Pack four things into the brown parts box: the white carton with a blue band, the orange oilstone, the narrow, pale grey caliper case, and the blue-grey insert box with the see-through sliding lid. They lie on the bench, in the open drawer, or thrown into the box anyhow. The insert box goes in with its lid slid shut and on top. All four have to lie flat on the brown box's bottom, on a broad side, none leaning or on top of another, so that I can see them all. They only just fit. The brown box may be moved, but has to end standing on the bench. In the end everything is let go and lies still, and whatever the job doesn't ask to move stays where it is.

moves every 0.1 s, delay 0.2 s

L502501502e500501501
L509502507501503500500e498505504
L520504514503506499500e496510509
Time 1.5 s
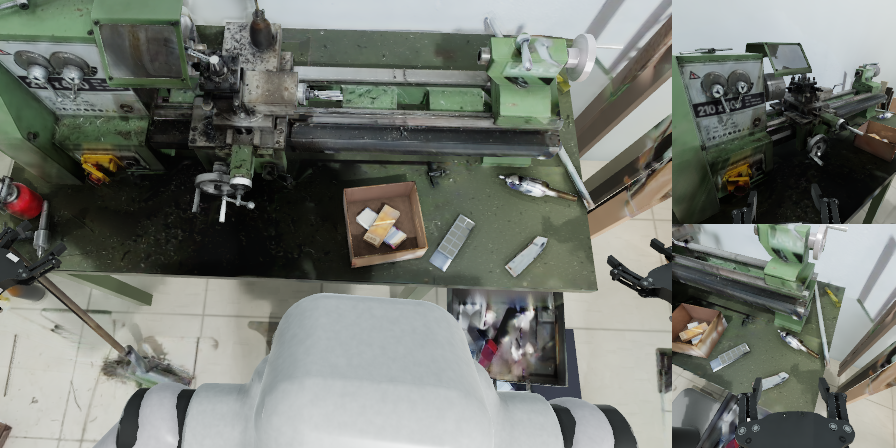C571 R618681299472558577594499535071e600675185 L381683306550528582585498448071e402658192

L532504521504509499500e494514514
L542504527505512499500e493517518
L551501532507515499500e491519524
L559498534508518500500e489520529
L567494533509520502500e489520533
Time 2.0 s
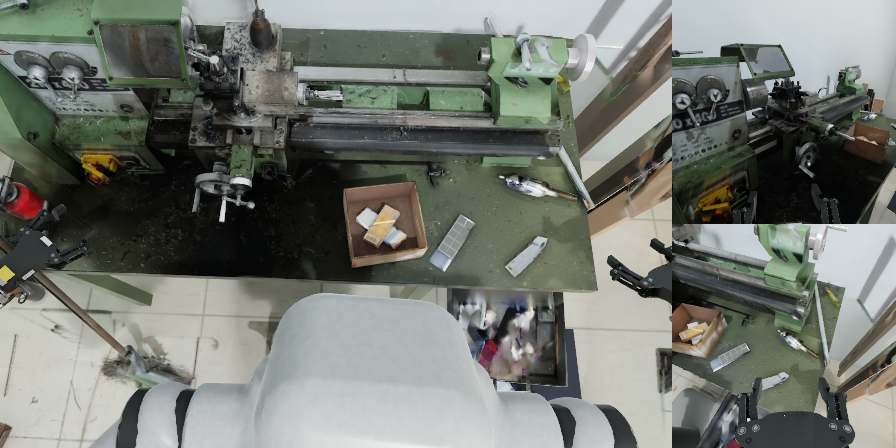C571 R618681299472558577594499535071e600675185 L395685315562523575577500437071e400664198

L573489531511522503500e489519537
L577485527512523504500e488516540
L578483522512524506500e488511543
L577481515513525509500e488506545
L575480507514525511500e488501545
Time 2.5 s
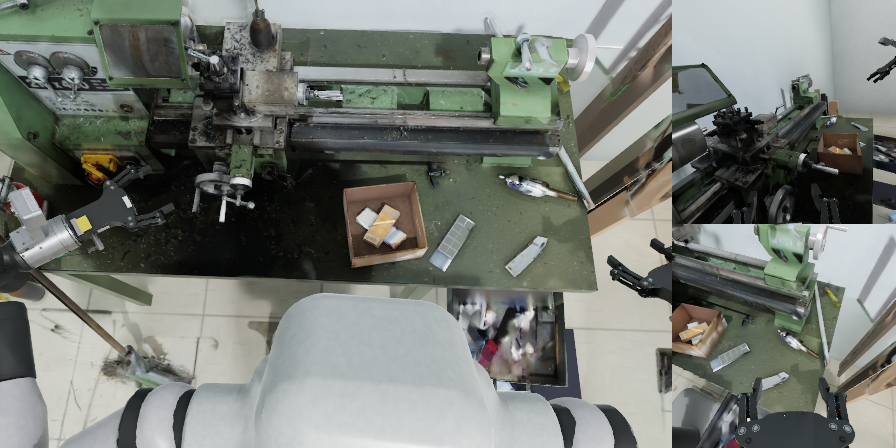C571 R618681299472558577594499535071e600675185 L429682328584516552550515415071e395672215

L570481501514524512500e489495543
L563485495514523513500e489490542
L554489490514522515500e490486539
L545493486514521516500e490482535
L537496485514519516500e491479530
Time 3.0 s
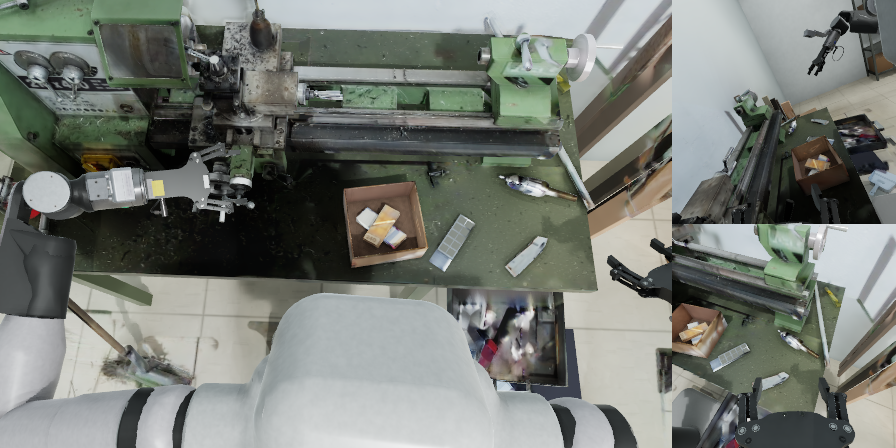C571 R618681299472558577594499535071e600675185 L464675328595526519507542410071e390671236

L528501484513517516500e492477525
L519503484511515516500e493476520
L512505486510513515500e493476516
L506506488510511514500e494477512
L501507489509509513500e495479508
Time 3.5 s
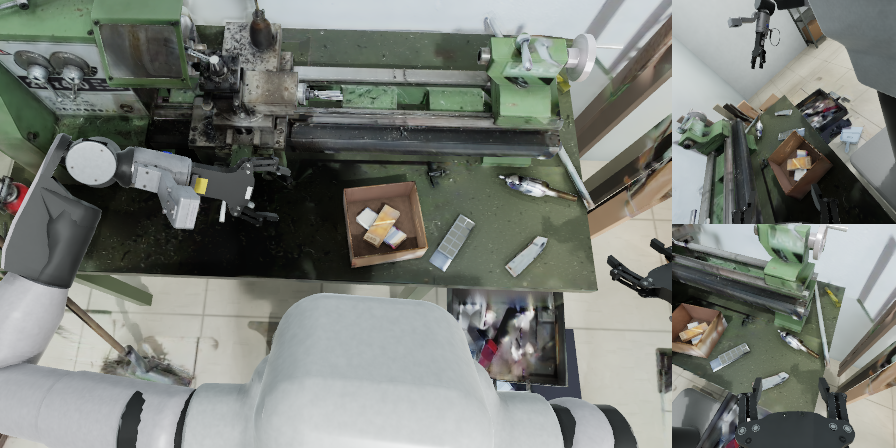C571 R618681299472558577594499535071e600675185 L478675320587549499467557425071e387661249

L498506491507508511500e496481505
L497505493506506509500e497484504
L496504495505504508500e498488502
L497503496503503506500e498491501
L498502498502502503500e499494501
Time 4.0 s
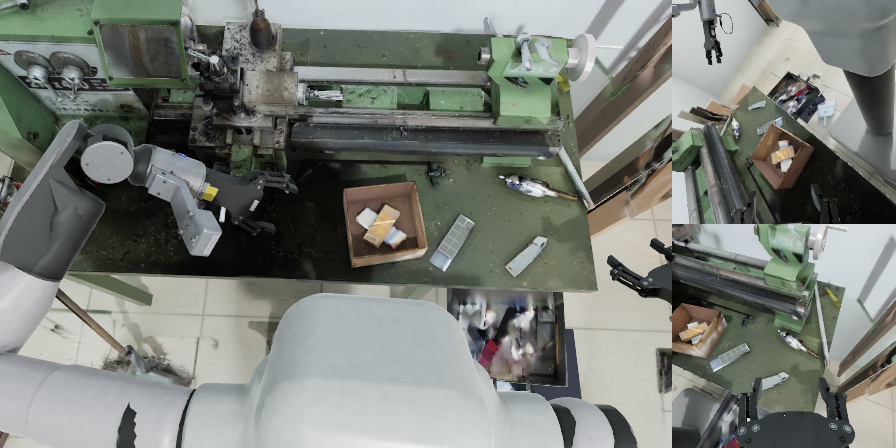C571 R618681299472558577594499535071e600675185 L478679316576565496447558439071e385652252

Le499497500
hold
hold
hold
hold
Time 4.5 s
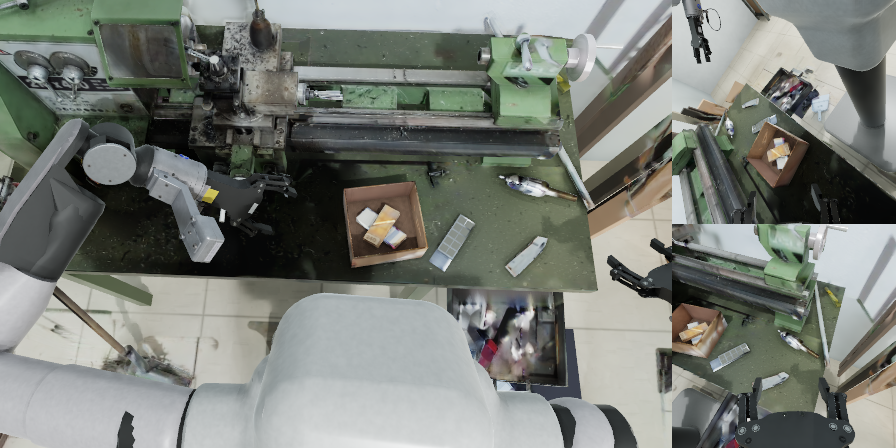C571 R618681299472558577594499535071e600675185 L478679315573568495443558442071e384650253

L502501501e501501502
L507502503501502499500e503506508
L515504507501504497500e506512516
L523507510502506496500e509516524
L532509512503509495500e514517532
L541510511504512496500e519517540
L549513509505515498500e525514548
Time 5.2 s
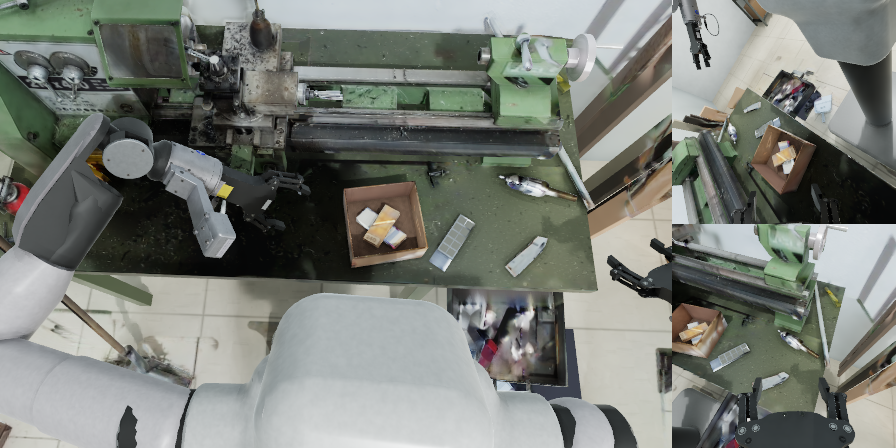C571 R618681299472558577594499535071e600675185 L484682318575565492441561447071e388654260

L556515504507518500500e531508553
L559518500508521503500e537500556
L559522496509523506500e543492558
L555526494511524510500e548483556
L547530493514525514500e551474552
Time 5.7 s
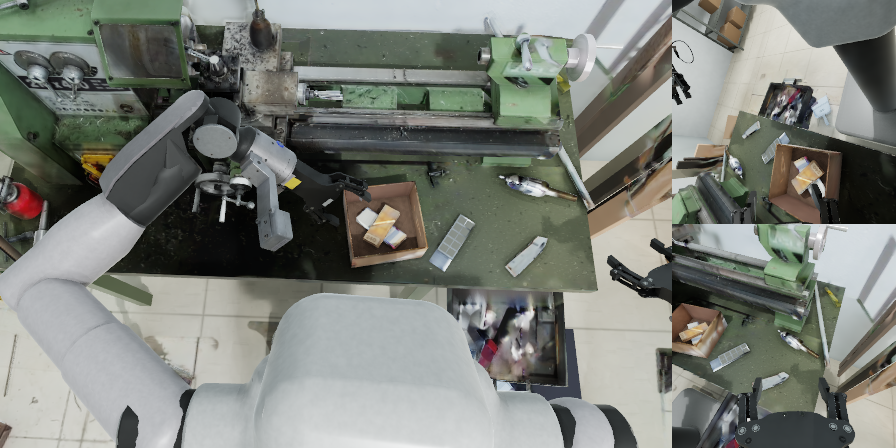C571 R618681299472558577594499535071e600675185 L510690319570567477429566475071e403657283

L537532495516525517500e554466546
L525533500517524519500e555461538
L513532507518522521500e554459529
L502528514518520522500e552459521
L495522520517517521500e547461513
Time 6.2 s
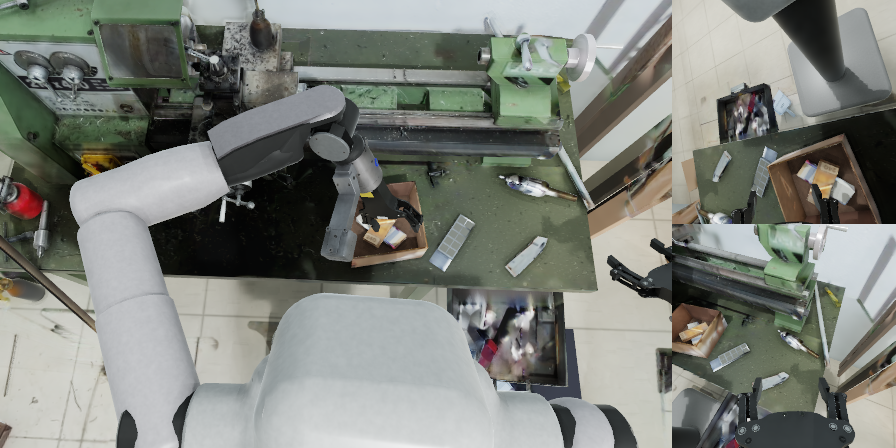C571 R618681299472558577594499535071e600675185 L528707316538589475414544524071e428644304

L490516524516514519500e541465507
L489510525514511516500e533471503
L490505521511508512500e525478500
L494501514507505507500e514487499
L497500506503502503500e506494500
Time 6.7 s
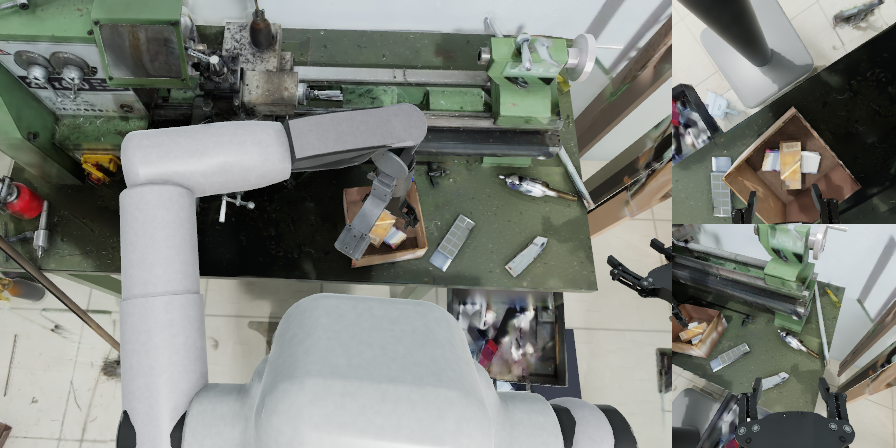C571 R618681299472558577594499535071e600675185 L525716326504600496416506554071e448628309

hold
hold
hold
hold
L500514497500500500479
L499529493500500500479
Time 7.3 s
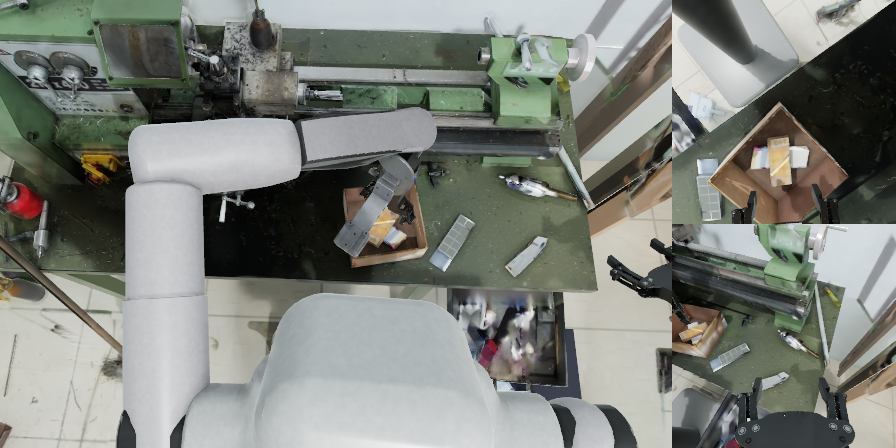C571 R618681299472558577594499535071e600675185 L524716329500600500418500557071e452626309

L498524491499500500486
L499525493
L500530499e505515502
L499530497e506515501
L499522498
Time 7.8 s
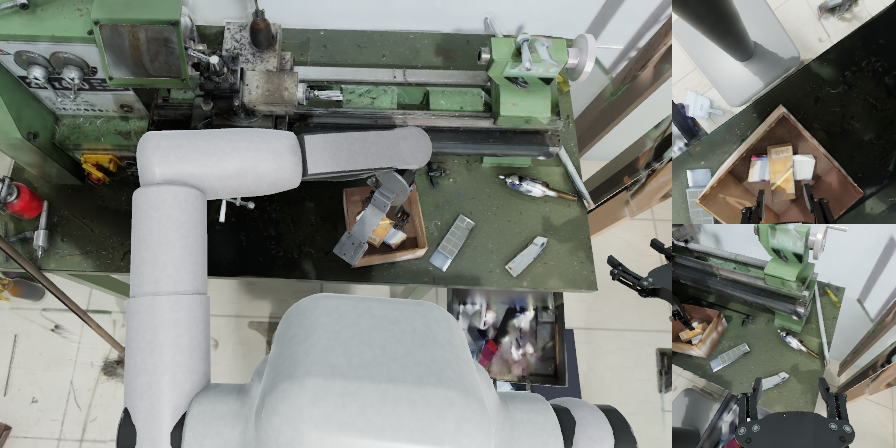C571 R618681299472558577594499535071e600675185 L524726328501600501418500557050e452631310

L500514498
L500510498
L500506499499500500476
L500503499499500500476
L500501499500500500484
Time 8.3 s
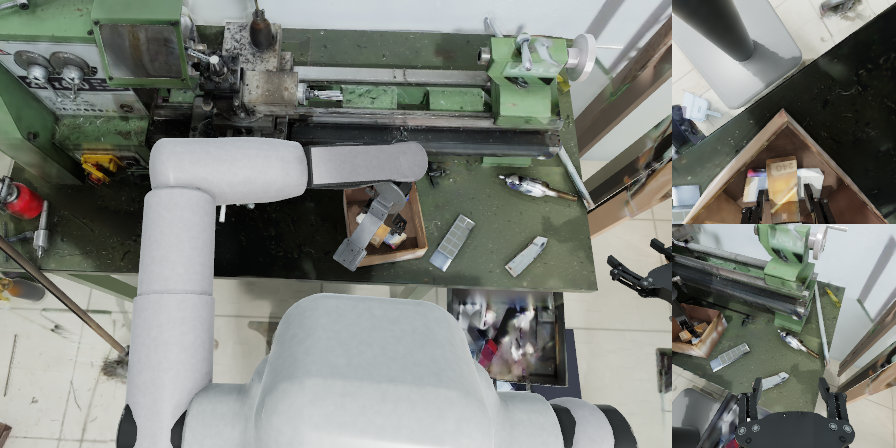C571 R618681299472558577594499535071e600675185 L524735327500600501418500557046e453635310

L499501499500500500489
L499501499500500500489
L499501499500500500489
L499494499
L499487499
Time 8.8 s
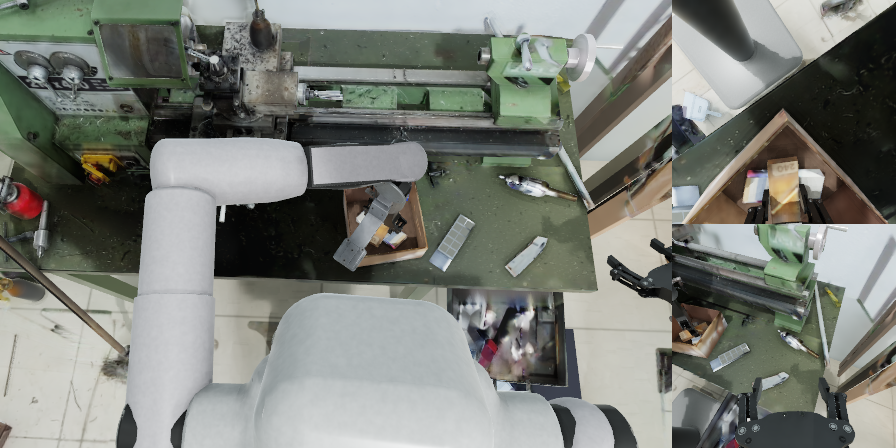C571 R618681299472558577594499535071e600675185 L524735327500600501418500557037e453635310

L500474500
L501464501
L495454501
L488448499
L478461496501503500490
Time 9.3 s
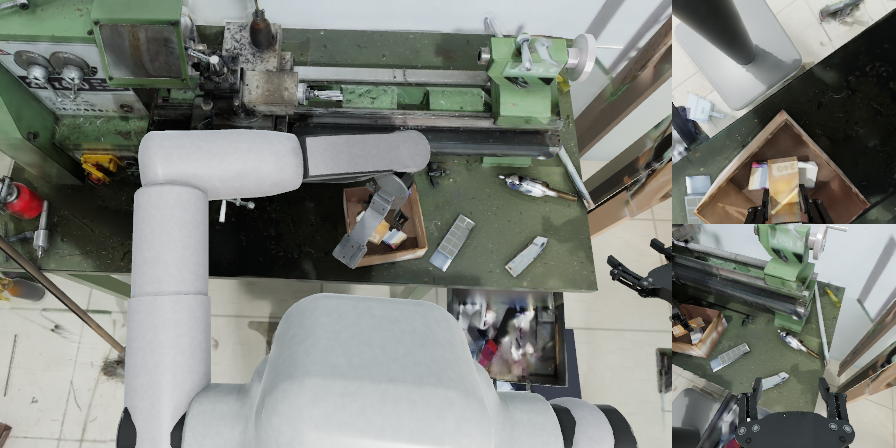C571 R618681299472558577594499535071e600675185 L523725326500600499418500557037e451629309

L471476493501506500490e473473489
L467486491500507500490e472478489
L465492491501507500490
L465498490501508500490
L471500489500507500490
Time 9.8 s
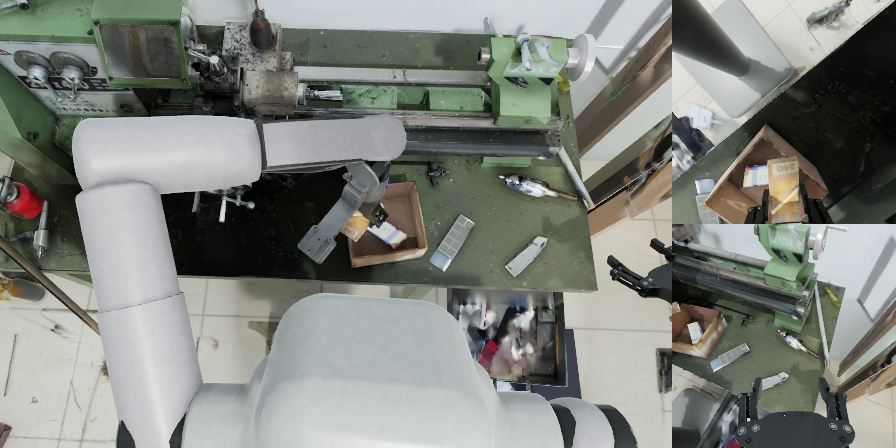C571 R618681299472558577594499535071e600675185 L511711323500600500423500563037e439617305

L472500490499506500490
L471500490500506500490
L473500490500506499490
L485500492499504499490
L488500494499503499490e490495493
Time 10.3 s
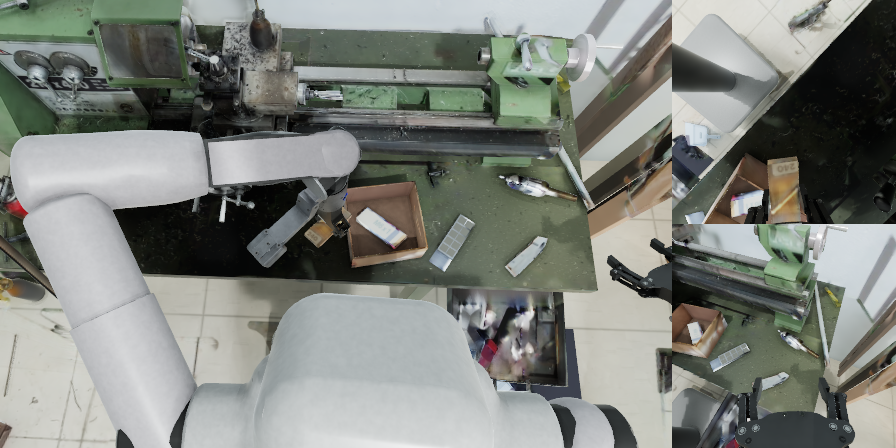C571 R618681299472558577594499535071e600675185 L495711319499600501431499573037e424617301

L488500495500503500490e491493492
L485500496500503501490
L489500497
L492500497500502499490
L494499497
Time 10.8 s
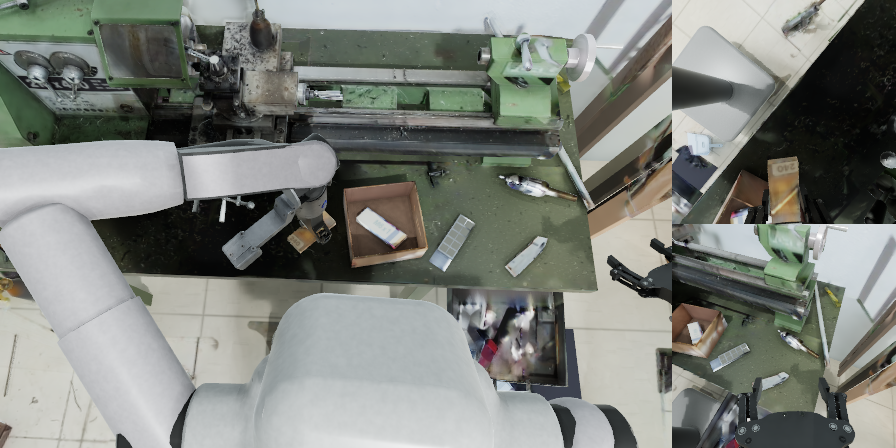C571 R618681299472558577594499535071e600675185 L488711317499600500435499576037e418617297

L495500497e497491495
L495500497500501500490e500488496
L493499499
L495499499500502500490
L496499499
